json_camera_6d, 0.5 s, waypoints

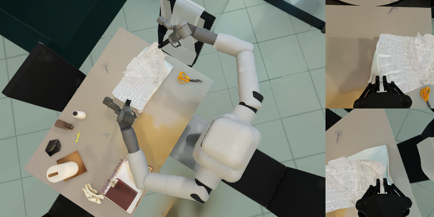R -17 -396 1245, -51 7 86, 69 -57 45, 9. L -226 -35 1208, -17 -35 92, 47 -85 -24, 9. Camera 1356, 0 -13 -99
{"right": {"position": [-0.017, -0.396, 1.245], "rotation": [-0.521, -0.818, -0.242, 0.685, -0.570, 0.453], "gripper": 0.009}, "left": {"position": [-0.226, -0.035, 1.208], "rotation": [-0.868, -0.392, -0.305, 0.468, -0.851, -0.238], "gripper": 0.009}}

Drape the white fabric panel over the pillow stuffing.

{"right": {"position": [-0.024, -0.402, 1.287], "rotation": [-0.535, -0.815, -0.221, 0.711, -0.576, 0.404], "gripper": 0.000}, "left": {"position": [-0.231, -0.041, 1.251], "rotation": [-0.872, -0.406, -0.274, 0.462, -0.867, -0.187], "gripper": 0.000}}
